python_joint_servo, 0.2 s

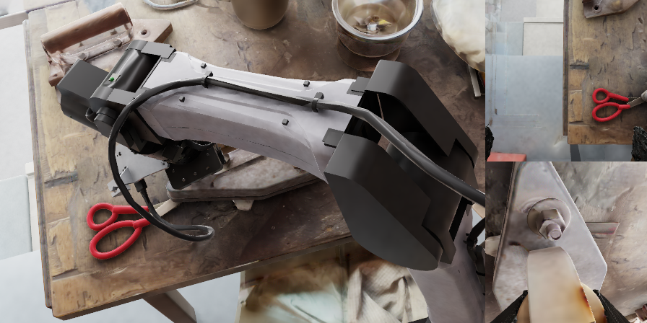R joints 48 116 98 -70 21 -50, 309 13 107, 28 -22 -93, 95 15 25, 39. L joints 11 76 98 -83 5 10, 276 283 314, 49 1 -87, 0 -100 -1, 94. Camera -21 -6 715, 44 -4 -90, -25 -97 -8
right.servo_j([0.838, 2.032, 1.712, -1.216, 0.367, -0.875])
right.gripper.move(0.039)
left.servo_j([0.197, 1.328, 1.714, -1.447, 0.094, 0.177])
left.gripper.move(0.094)

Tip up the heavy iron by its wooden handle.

right.servo_j([0.803, 1.981, 1.669, -1.209, 0.374, -0.885])
right.gripper.move(0.000)
